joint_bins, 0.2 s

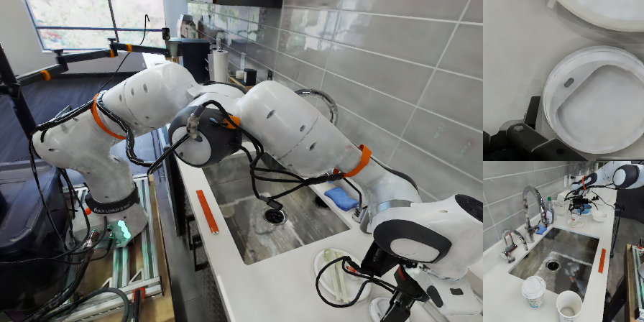R joints -40 60 1 -62 0 122 25, 593 -493 29, -1 0 -100, 91 42 -1, 88. Camera 126 -602 628, 33 76 -56, 93 -36 6

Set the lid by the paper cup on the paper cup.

128 130 128 129 128 129 128 255
